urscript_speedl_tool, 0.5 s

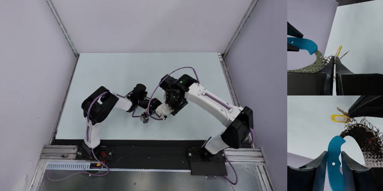R 170 760 395, 2 100 9, -66 -5 75, 27. L 110 833 400, 88 10 -47, -27 92 -29, 1. Camera 939, -2 86 51, 100 2 0

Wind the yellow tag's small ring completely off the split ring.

speedl(in_tool([0.001, 0.000, 0.001, 0.00, 0.00, 0.00]), a=5) # right
rq_move(255) # right
speedl(in_tool([0.000, -0.001, 0.000, 0.00, 0.00, 0.00]), a=5) # left
rq_move(255) # left
